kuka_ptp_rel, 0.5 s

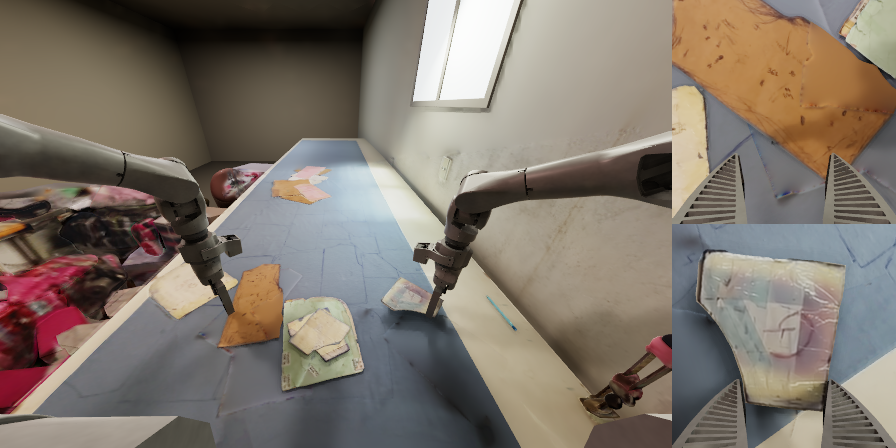R joints 38 -52 -129 -101 72 -62 22, 336 -293 51, 1 0 -100, 82 -58 1, 90. L joints -53 56 147 -98 -77 58 -25, 321 376 81, 0 -1 -100, -69 -72 0, 94. Base. Camera -120 25 611, 87 0 -50, 0 -100 0

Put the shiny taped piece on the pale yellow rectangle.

R: PTP_REL {A1 -4.40, A2 4.46, A3 7.76, A4 -3.46, A5 18.35, A6 -5.68, A7 -18.84}
R: GRIP(86.1)
L: GRIP(95.7)
